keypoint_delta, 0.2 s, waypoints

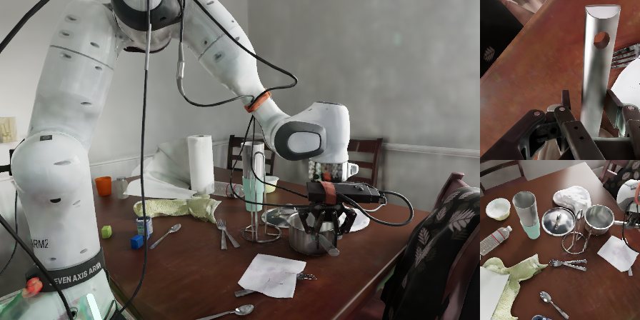R 199 362 656, 0 100 -1, -100 0 7, 40. Camera 443, -1 21 98, 100 4 0

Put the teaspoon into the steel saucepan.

R499495500496500500505500500
